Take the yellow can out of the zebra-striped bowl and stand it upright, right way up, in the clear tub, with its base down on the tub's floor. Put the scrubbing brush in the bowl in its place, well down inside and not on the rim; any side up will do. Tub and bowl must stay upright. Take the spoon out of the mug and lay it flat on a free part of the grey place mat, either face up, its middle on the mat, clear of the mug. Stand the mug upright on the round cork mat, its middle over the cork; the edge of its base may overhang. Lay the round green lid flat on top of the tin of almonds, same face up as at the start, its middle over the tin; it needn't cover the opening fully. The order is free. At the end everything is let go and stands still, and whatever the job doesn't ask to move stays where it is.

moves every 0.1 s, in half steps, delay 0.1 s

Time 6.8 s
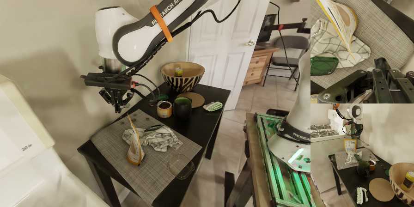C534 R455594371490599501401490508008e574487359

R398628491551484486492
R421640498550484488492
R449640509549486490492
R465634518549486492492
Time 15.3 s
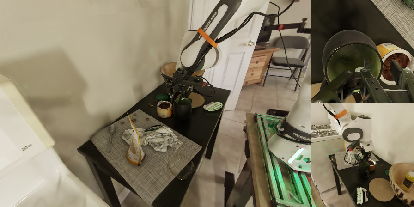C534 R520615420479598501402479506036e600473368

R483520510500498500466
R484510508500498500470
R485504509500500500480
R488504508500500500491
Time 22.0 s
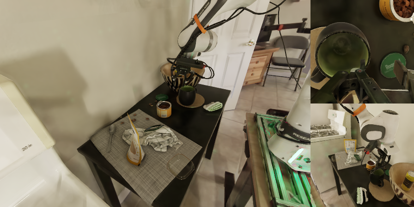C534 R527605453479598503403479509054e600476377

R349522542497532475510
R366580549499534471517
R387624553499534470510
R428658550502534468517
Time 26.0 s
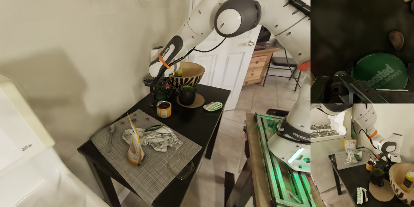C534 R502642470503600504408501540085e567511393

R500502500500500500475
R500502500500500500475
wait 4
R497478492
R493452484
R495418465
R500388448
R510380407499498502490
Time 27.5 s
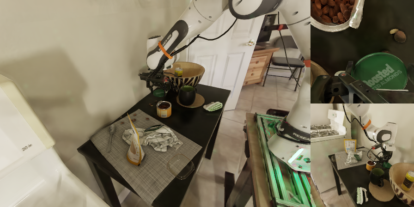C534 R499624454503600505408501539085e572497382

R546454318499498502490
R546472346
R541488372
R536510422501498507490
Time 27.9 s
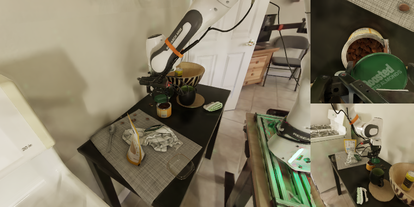C534 R502620429505600504408503539085e577487371

R530528458501498507490
R523522481502498505490
R515510491
R505500493
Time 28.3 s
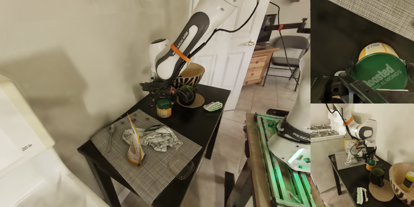C534 R505624422505600504408503538085e579485369

R502496494501500507490
R502496494
R503496493
R506496491
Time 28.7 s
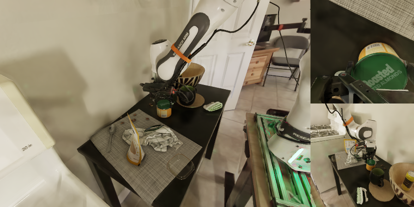C534 R505624423504600505408501538085e579485369

R506494491
R504490491
R501490492
R499492493
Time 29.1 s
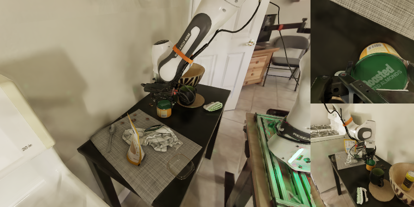C534 R506624422502600506408500538085e580484368

R499496497
hold
hold
R499504502
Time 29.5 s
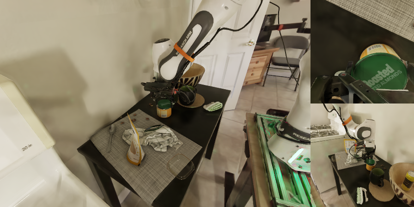C534 R506623421502600505408499538085e581483368

R499504502
R499504502
R499504502
R499504502
R497504501
R498504499
R498504499
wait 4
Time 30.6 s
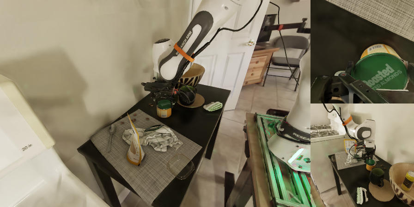C534 R506623421502600505408500539085e581483368

hold
R497500503
R497498503
R497498503
R497504503
R497512503
R497512503500498500514
R497510503
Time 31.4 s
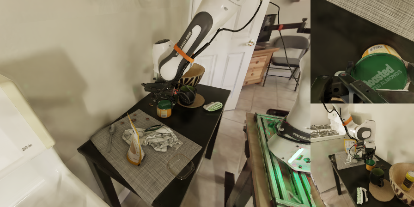C534 R506624421502600505408500539085e580484368

R494506504
R494502504
R494500504
R495500502
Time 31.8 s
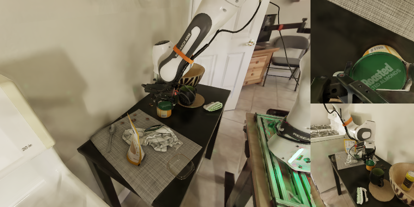C534 R506625421502600505408500538088e580484369

R495502502
hold
hold
hold
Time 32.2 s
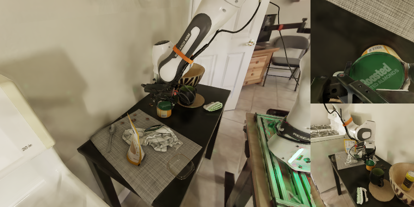C534 R506625421502600505407500538088e580484369

R499476493
R495450485
R502432501498498499500
R515416515499496497500
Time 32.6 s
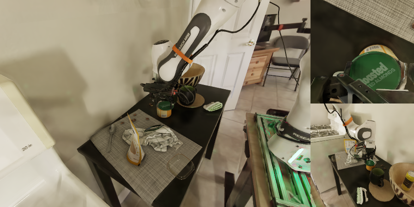C534 R504624422501600505407499538088e580484369

R539408559497490497500
R561406600498486495500
R576410632498484495500
R581414645498484495500
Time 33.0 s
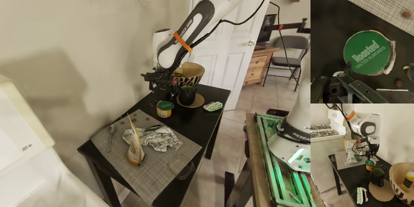C534 R506613431499600505406498533088e585481370

R579420645496484494500
R574426641496482494500
R567428638493482495500
R563432638493482495500
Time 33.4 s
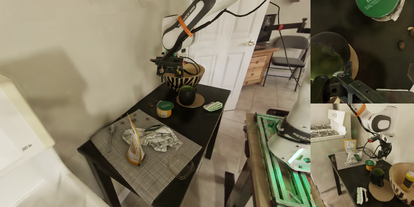C534 R517602455499600504403498525088e590480377

R561438642493482495500
R559444647495482496500
R557456651495484496500
R556464655494484493500
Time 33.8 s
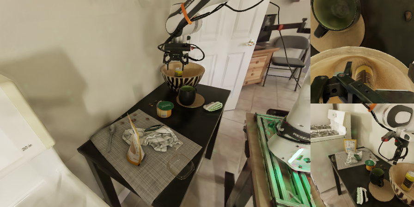C534 R527592477498600503401497516088e592482384

R548494636494484493500
R540520620494486493500
R520548577496490494500
R507564542496492494500
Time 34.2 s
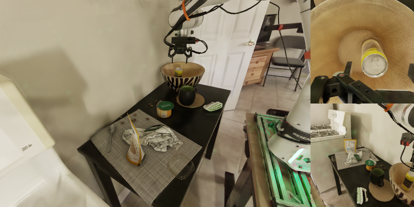C534 R535591497498600502400498509088e590489394

R497546514496496494500
R492522503
R492498503
R497486503
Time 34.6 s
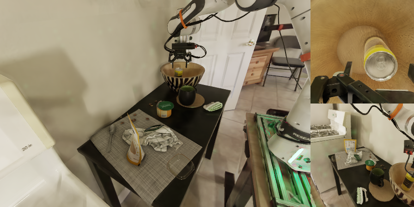C534 R535599500500600499400500506088e587495399

R499484502
R503490499
R506494496
R507498494
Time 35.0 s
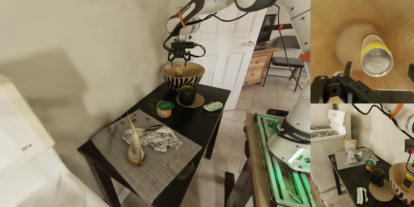C534 R534598501499600500400499506088e587495399

R508498497
R507498499
R504498500
R504498500
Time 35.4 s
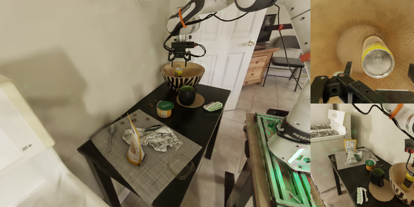C534 R535598501500600499400500506088e587495399

hold
hold
hold
hold
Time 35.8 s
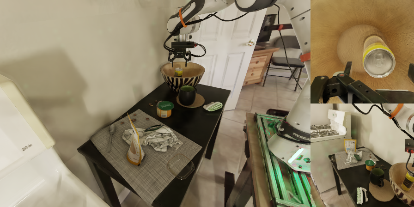C534 R535598501500600499400500507088e587495399

R499518502
R497538503
R496554505
R495566507
R493568508504498502491
R489562511503498503491
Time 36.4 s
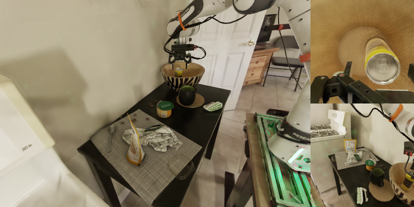C534 R536603500502600498400502507087e586497400

R488546508505498504460
R487530505504498506460
R487518505504498506460
R488512504502500505460
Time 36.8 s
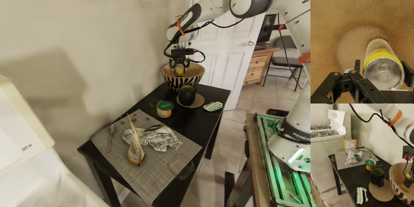C534 R536608501503600499400503506062e585499401

R490512504502500505460
R490512504502500505460
R490512504502500505460
R490512504
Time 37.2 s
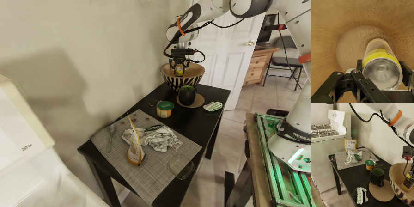C534 R536608501503600499400503506060e585499401

R490512503
R491512501
R493512497
R495480496
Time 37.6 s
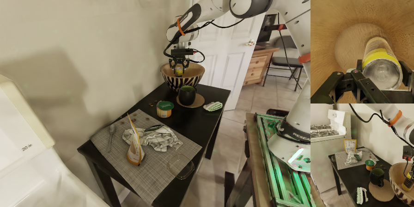C534 R535608502502600500400501507059e585499401

R496448494
R494392493498494504490
R496338494499490502490
R501292481497480501490
R509270467496474498490
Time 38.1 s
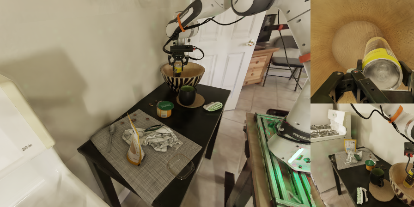C534 R533599503499600502400499505059e586497400

R514284428496470494490
R515308394497468492490
R512366349497466490490
R512414317497466490490
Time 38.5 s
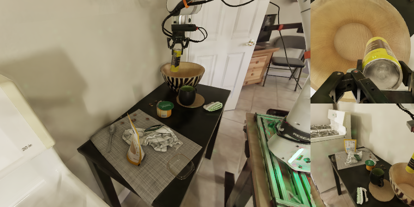C534 R530571496496600501400496492059e592487392

R517464293497466490490
R522494287497466492490
R525510290500466494490
R527516295502468494490
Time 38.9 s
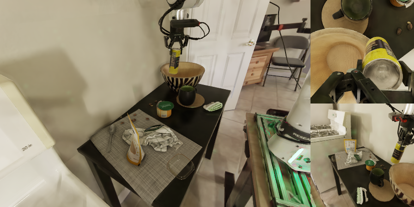C534 R525567470498600499403498475059e600476378

R528516300503468497490
R526514303505470498490
R527514308505470498490
R525512312505470498490
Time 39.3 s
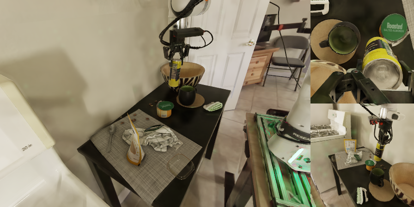C534 R523574440499600497409498460059e609470367

R522512314507472499490
R519514320507472499490
R516514323507472499490
R515514325507470499490
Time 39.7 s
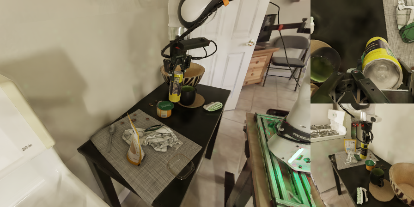C534 R521580411499600497416498446059e617467358

R512514328507470499490
R509514329507472499490
R507514330506472500490
R504516331504472502490
